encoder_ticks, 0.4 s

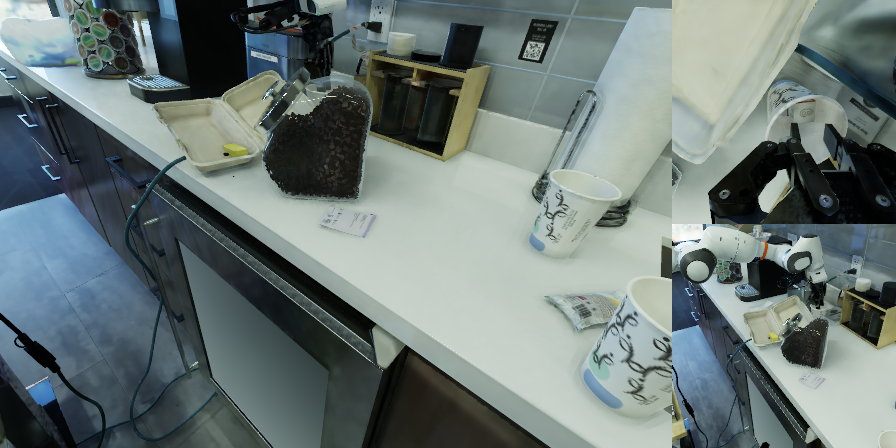R joints -10 50 4 -57 -3 123 59, 834 -103 115, 24 -2 -97, 88 42 21, 33. Camera 204 -677 303, 65 51 -57, 66 -75 8
1938,2622,2097,1396,2010,3446,2724,33

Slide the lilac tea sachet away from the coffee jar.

1872,2536,2121,1363,2026,3384,2667,34
